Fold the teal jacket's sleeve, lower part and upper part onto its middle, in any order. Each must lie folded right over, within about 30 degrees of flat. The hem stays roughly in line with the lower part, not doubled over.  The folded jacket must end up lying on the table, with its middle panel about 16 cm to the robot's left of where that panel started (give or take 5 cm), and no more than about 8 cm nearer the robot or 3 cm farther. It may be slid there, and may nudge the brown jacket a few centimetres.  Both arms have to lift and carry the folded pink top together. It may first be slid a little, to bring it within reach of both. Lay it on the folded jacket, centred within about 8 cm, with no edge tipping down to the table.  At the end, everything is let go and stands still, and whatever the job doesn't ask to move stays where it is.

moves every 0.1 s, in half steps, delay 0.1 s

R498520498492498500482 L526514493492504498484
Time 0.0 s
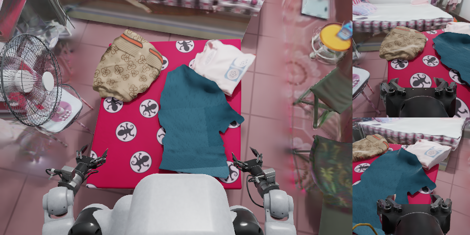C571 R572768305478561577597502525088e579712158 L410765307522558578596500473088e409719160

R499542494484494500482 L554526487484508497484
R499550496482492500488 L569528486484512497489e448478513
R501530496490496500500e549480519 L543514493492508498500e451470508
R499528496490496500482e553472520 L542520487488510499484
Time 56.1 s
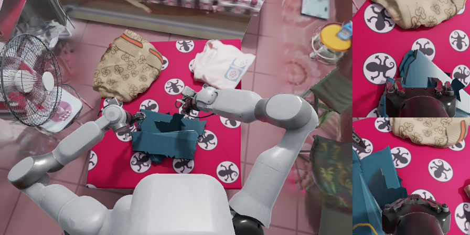C571 R508785366470591528554492584000e584654303 L455787347521594528588469538064e371713267

R527484555512518503500 L531496537513518499489
R531490562512520503500e502502498 L536496539513520497490
R539494566514522501500e502508500 L535498538513520497493
R541496566514522501500 L534496540513518499489
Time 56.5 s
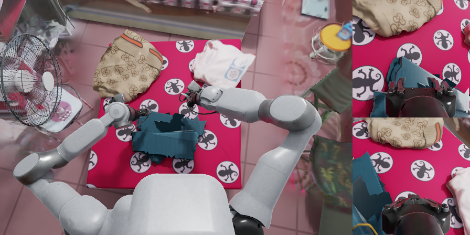C571 R514783377474588540565486574000e586655302 L461787355526591533591465522054e374715271

R537496564512522503500 L534496542513520499491
R539494566514522503500 L536494541513520497494
R538494568514522503500 L532498542515518499489
R541496566514522503500 L536498543516518502490
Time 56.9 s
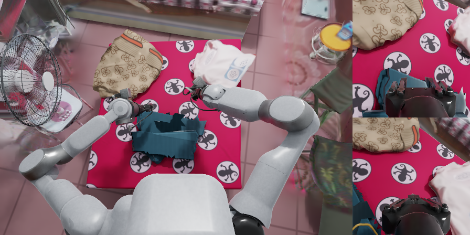C571 R522783390479584551576481562000e587659303 L468786363532587538593463505042e377716275

R538492568514522503500 L535496538516516502494
R537494565515520505500 L534496540516516502490e512486529
R538492568517520508500 L536496541516518502491e513480532
R538496560515520507500 L532496542518516502494
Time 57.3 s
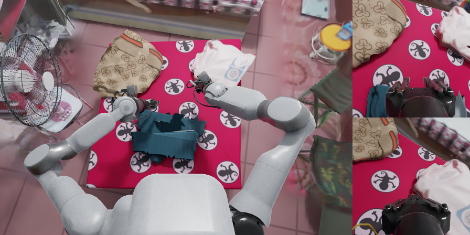C571 R529783403485577562585478548000e587665304 L475785372536582544593465489029e380716279

R541494564517520506500 L534496540516516502489
R541494566517520508500e506540501 L536498539516518503490
R538494562515518507500e504540501 L534496540516516502493e515480532
R540492562517518508500 L535498538516516502490e515476532
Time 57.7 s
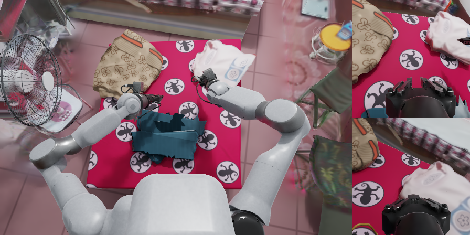C571 R537783415490569572591478534000e586672305 L482785379542577549591468473019e384715284

R545492567517520506500 L531496544520518504491
R540494562515520505500 L534496540516516502495
R533494563517518508500 L532498540516516502490
R539498564517518508500 L534496542518516502491e524484530
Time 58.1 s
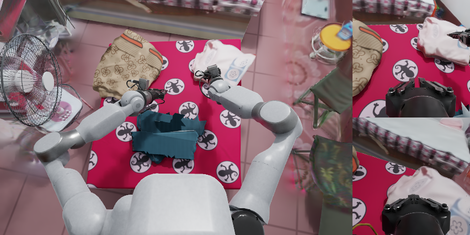C571 R544782427497560580596480519000e584680306 L488784388547571553587474458004e387712290

R540502558515518505500 L531498537516514503500e524482530
R526496539509512504500 L518498522509510504500
R520500531507508504500 L507500508
R521502533507508504500e473514510
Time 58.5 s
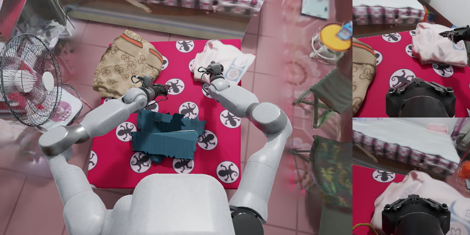C571 R550783435502553584598482509000e580687307 L492784393549568555584479451000e390710293

R518506529507506504500e471514512 L504498501
R516500528508504502500 L504498499e500484508
R518502522506506501500 L504498499e500482510
R513500517504504501500
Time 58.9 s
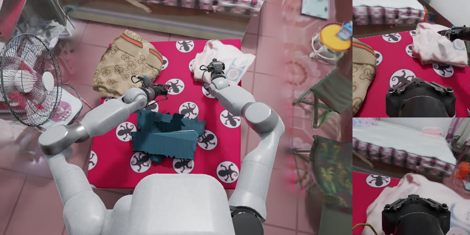C571 R553785440505550586599483504000e576690309 L492784393549568555584479450000e390709294

R509496516503502503500
R509496516503504503500
R509498514e480502508
R505498513504502501500e478500507
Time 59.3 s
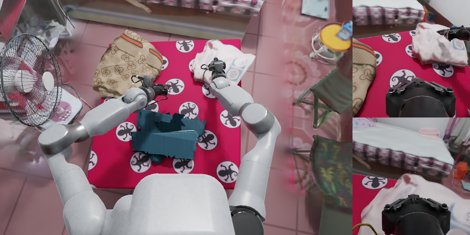C571 R554787442505550587599485502000e574692309 L492784393549568555584479450000e390708294

R509492514 Le500484508
R508492512 Le500484508
R503494505
R502496502
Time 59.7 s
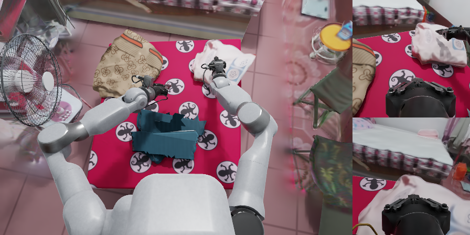C571 R556786443506548588599484502000e571693310 L493784393549567555584479450000e390706295

R500496502
R501494504
R502494502
R500496502
hold
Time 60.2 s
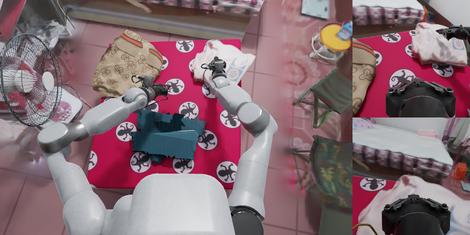C571 R555786444506548588599485502000e571693310 L492784393549567555584479450000e390706295

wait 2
R500520500485500501500
R500542500469500499500
R501532506478500499500
R505524507492500500500
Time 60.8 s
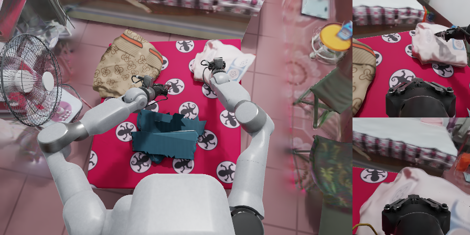C571 R555791444505560580599485505000e568694311 L492784393549567555584479450000e390706295

R505534497
R504542491494500499500
R500538473488500499500
R495532456484500498500
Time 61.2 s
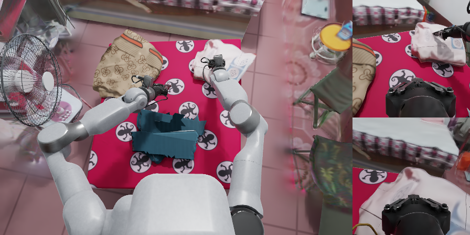C571 R555793446506560579599485504000e566695311 L492784393549567555584479450000e390706295

R487532448482498500500
R485530448482498500500
R484530443484498498500
R483530439486496499500e516466502
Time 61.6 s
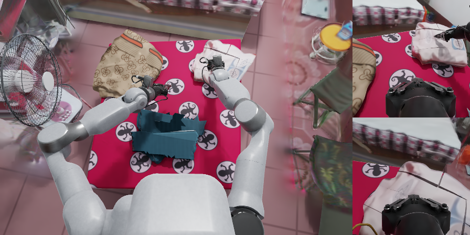C571 R553793439506566575599485506000e569689311 L492784393549567555584479450000e390706295

R480530432487496501500e518464500
R481526430490498500500
R479524430492498500500
R476522431492498500500
